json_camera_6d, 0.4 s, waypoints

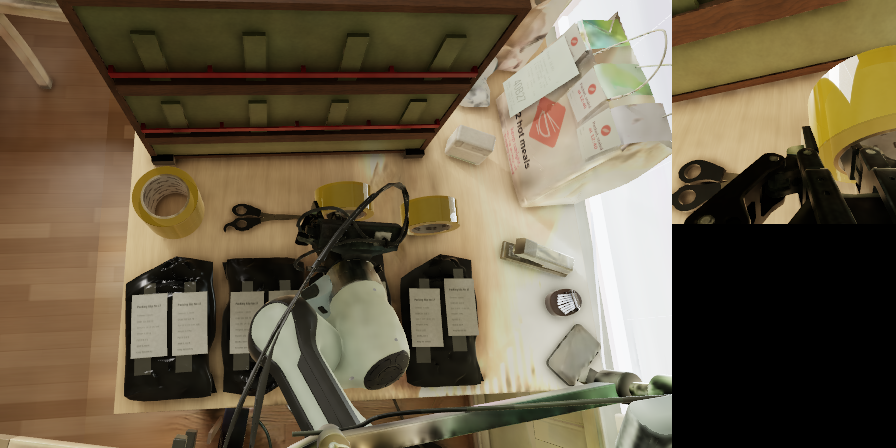R -25 -27 876, -27 -65 72, 92 5 38, 23. Camera 899, 13 -26 -96
{"arm": {"position": [-0.025, -0.027, 0.876], "rotation": [0.280, -0.763, -0.583, 0.922, 0.045, 0.385], "gripper": 0.023}}

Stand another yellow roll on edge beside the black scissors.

{"arm": {"position": [-0.025, -0.026, 0.876], "rotation": [0.270, -0.769, -0.579, 0.925, 0.040, 0.378], "gripper": 0.063}}
